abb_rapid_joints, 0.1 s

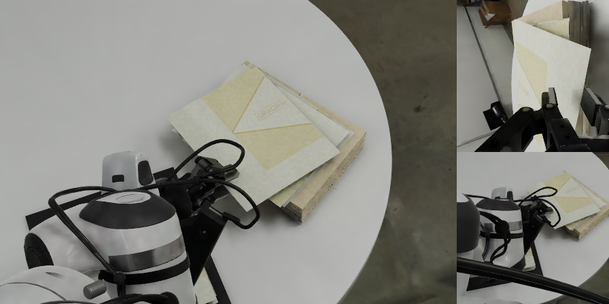R joints 82 74 -50 -116 -22 156 42, 561 123 86, 49 -71 -50, -26 43 -86, 32. Camera 1 217 1032, 54 -9 -84, -17 -98 0
MoveAbsJ [82.1,73.6,-49.6,-115.8,-21.9,155.6,42.3], vmax, fine, tool0;
g_MoveTo 32.5;

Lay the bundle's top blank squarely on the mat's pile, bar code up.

MoveAbsJ [79.8,74.7,-48.0,-111.9,-21.5,152.7,40.9], vmax, fine, tool0;
g_MoveTo 32.6;
